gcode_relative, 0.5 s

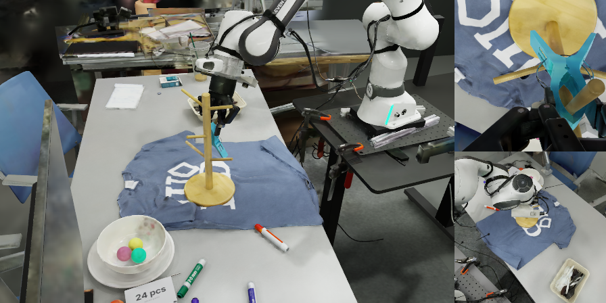R 642 72 219, 32 25 -91, -62 79 0, 33. Camera 918 1086 892, -25 -78 -58, -95 30 0

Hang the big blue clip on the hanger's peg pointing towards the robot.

G91 G1 X-19.1 Y-11.3 Z24.4 A0.0 B0.0 C0.0 S0.0
